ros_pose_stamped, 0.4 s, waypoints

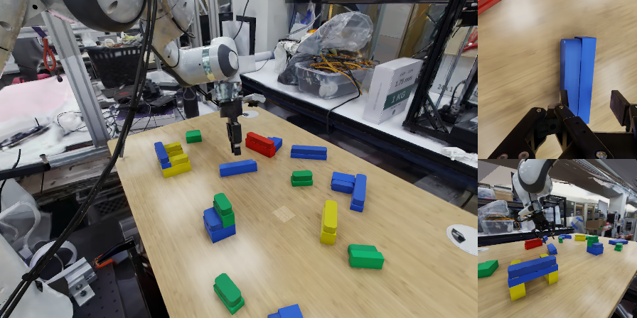R 581 214 76, -14 -36 -92, -33 -86 38, 51. Camera 224 -384 508, 44 71 -56, 83 -55 -5
pose: {position: {x: 0.5815, y: 0.2142, z: 0.0761}, orientation: {x: 0.965, y: -0.177, z: -0.036, w: 0.191}}
gripper: {position: 0.0507}

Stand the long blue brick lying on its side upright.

pose: {position: {x: 0.5795, y: 0.2090, z: 0.0562}, orientation: {x: 0.965, y: -0.177, z: -0.035, w: 0.188}}
gripper: {position: 0.0559}
